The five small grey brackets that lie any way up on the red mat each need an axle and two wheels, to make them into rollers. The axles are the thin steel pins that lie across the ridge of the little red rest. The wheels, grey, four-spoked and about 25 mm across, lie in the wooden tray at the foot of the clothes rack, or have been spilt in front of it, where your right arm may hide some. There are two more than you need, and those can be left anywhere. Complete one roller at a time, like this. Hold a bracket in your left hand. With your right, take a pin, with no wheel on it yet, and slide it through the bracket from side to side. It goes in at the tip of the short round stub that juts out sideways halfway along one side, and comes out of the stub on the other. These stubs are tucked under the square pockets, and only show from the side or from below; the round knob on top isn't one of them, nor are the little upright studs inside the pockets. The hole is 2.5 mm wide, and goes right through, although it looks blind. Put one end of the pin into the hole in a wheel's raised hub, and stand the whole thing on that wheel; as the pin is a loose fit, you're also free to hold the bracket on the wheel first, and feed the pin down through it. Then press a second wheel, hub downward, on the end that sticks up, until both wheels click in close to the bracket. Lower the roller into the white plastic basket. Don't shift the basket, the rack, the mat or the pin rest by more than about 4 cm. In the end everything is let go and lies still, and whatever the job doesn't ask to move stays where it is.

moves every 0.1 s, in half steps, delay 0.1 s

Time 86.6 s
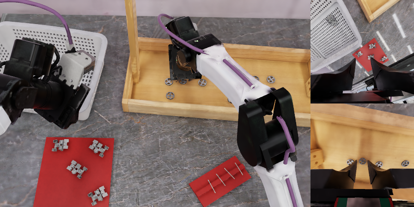C561 R513703385496589545600501507036 L448667336525587541582504442049

R500504500 L530498425494520495500
R498504501 L527508429496520495500
R498504501 L528524431494520495500
R500504500 L530538425493522496500
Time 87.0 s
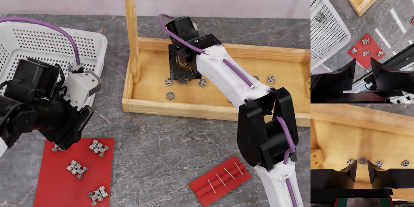C561 R513703385496589545600501507036 L451668324528588538576503435049

L534546432496524495500
L532550445500522494500
L532558451500522494500
L529538471502516493500
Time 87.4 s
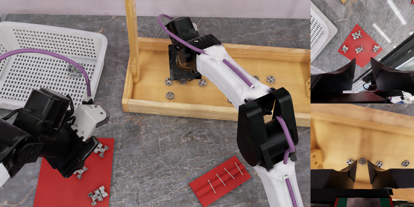C561 R513704385496589545600501507036 L454678311530590530569502427049

L530538475504516491500
L532542474505518490500
L531554464504520491500
L529542471502518491500
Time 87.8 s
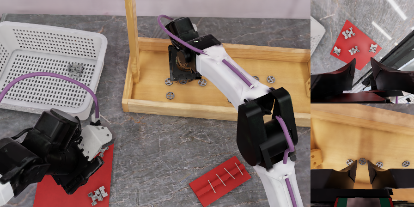C561 R513704385497589545600500507036 L455687304532591527563501422049

L530532481502516491500
L532522487504514491500
L530522483504514491500
L528520481502512491500
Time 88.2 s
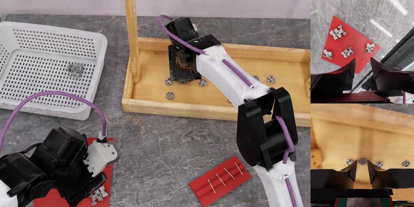C561 R513704385496589545600500507036 L457695299533591524557501418049

L524514489502510491500
L523510493502506491500
L521508494502506491500
L522508491500506492500
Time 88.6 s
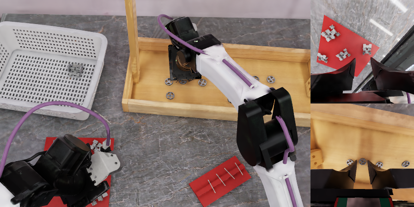C561 R513704385496589545600501507036 L458698297535591523554501416049

L520508490500506494500
L520508490500506494500
L519504492500504494500
L516500497500502494500
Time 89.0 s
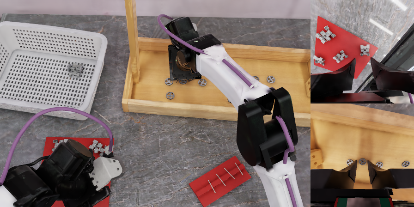C561 R513704385496589545600501507036 L458701295536591522550501414049

L515494502500500494500
L515494502500500494500
L515494500500500494500
L513494500498500494500
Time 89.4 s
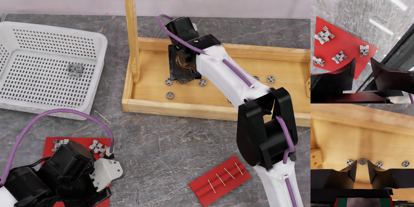C561 R513704385496589545600501507036 L459701295536591522550501414049

L512494499
L510496499
L508496500
L508496500
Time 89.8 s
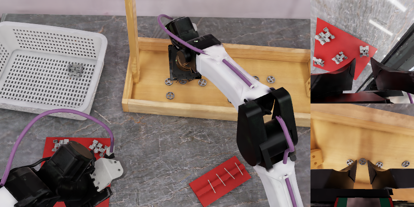C561 R513704385496589545600501507036 L459701295537590523551501414049

L506496500
L504496501
L502496501
L503496503
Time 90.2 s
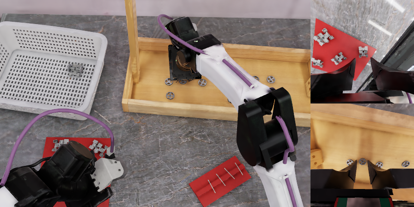C561 R513704385496589545600501507036 L460701294538590522550499414049

L503496503
L501496504
hold
hold
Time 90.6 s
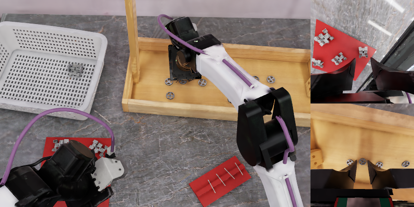C561 R513704385496589545600501507036 L460700295538590522550499414049

hold
hold
R500500500500500500464 L500502500
R500500500500500500464 L499504498
R500502500499500498477 L499508498
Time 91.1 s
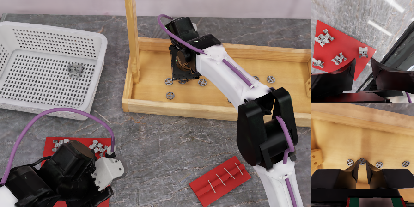C561 R513704385496589545600501507024 L460700295538590522550499414049

R500502500499500498477 L498510499
R499502498499500498477 L498512499
R499506498 L497514497
R501498496 L496518493
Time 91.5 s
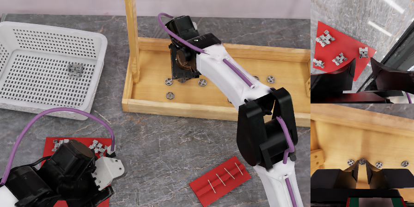C561 R513703385496589545600501507024 L461700295539589522550500414049

R501486496 L493522492
R501472498 L491524490
R502460499 L490528488
R499444482 L490528486
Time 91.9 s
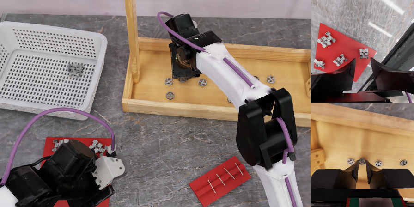C561 R513701385496589545600501507024 L461700296540589523550500414049

R499434461 L490526486
R498422444 L490526486
R499418452 L490524488
R491402442507502502490 L490524488
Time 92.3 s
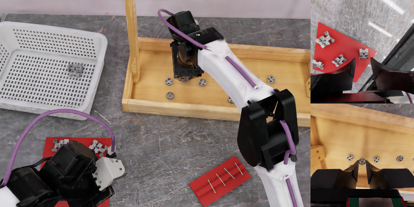C561 R514698382498591542600499507024 L461701296540589523550500414049

R486404429509502502490 L490524488
R488416416 L488524487
R485438415507502502490 L488526487
R487460420507504502490 L488526487
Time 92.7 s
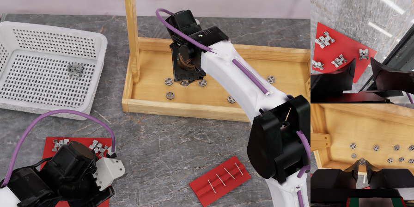C561 R513688372497591542600499508024 L461702296540589523550500414049

R493482427507504502490 L490526486
R490484453511506503490 L490524486
R488490474514504504490 L490524486
R486490489516506506490 L490522486
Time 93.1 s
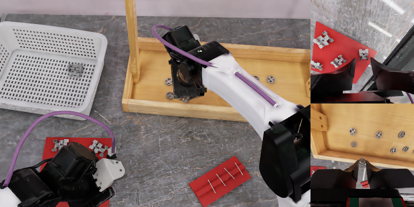C561 R513689360498592538600498509024 L461702295540589523550500414049

R488492495516504506490 L488522487
R490490495514504504490 L488524487
R489484497514504504490 L488524487
R488484495514504504490 L490520488
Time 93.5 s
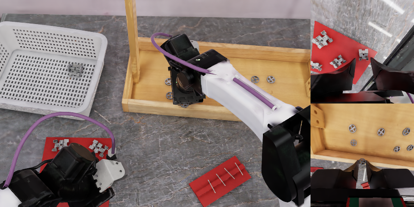C561 R513692359498592539600499508024 L461704295540589523550500413049

R490490493514504504490 L494510495
R491496490511502503490
R491496490509502504490
R491496490507502502490
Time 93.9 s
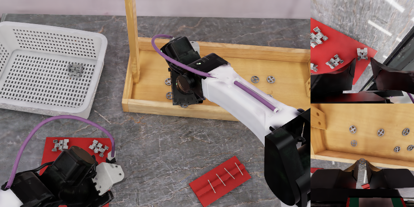C561 R513692359498591542600499507024 L460705294539590521550499413049

R490496488505502503490
R491496490
R491496490
R491496490
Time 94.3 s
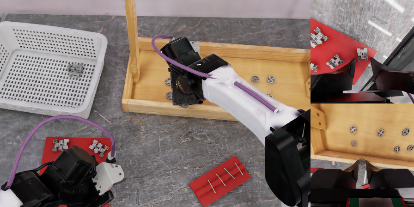C561 R513692359498590543600499507024 L460705294539590522550499413049

R491496490
R491496490
R494496493
R499498496
